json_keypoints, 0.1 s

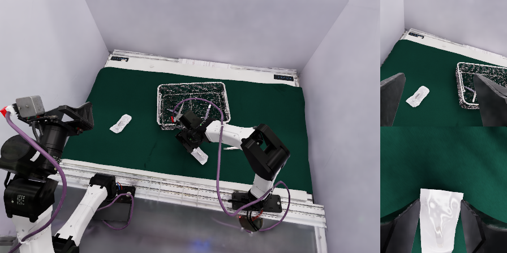R 232 -24 31, 22 32 -92, 76 -64 -4, 49. L 157 310 433, 100 7 3, 6 -97 23, 86. Camera -159 -41 932, 48 3 -88, 6 -100 0
{"right": {"points": [206.2, -62.4, 141.8, 206.1, -1.4, 32.8, 258.9, -45.8, 29.8]}, "left": {"points": [37.3, 301.6, 430.0, 160.2, 258.4, 445.9, 153.7, 361.5, 421.0]}}

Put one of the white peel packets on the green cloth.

{"right": {"points": [207.2, -64.3, 132.0, 213.4, -7.8, 21.5, 261.9, -50.0, 21.4]}, "left": {"points": [37.3, 301.6, 430.1, 160.2, 258.4, 446.1, 153.8, 361.5, 421.2]}}
